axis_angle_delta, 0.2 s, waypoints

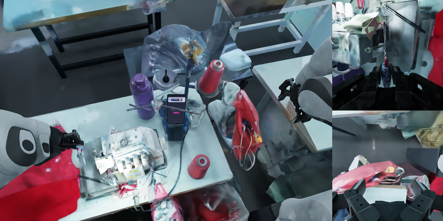R 334 -347 320, 0 -2 -100, -100 -4 0, 85. L 442 407 230, 4 -43 -90, -6 90 -43, 19. Camera 53 176 1048, 47 -13 -87, -27 -96 0

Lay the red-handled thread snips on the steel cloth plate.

left position: 2.3 -0.3 -5.6; rotation: -0.22 -0.88 0.43 1.4; gripper: 0.0
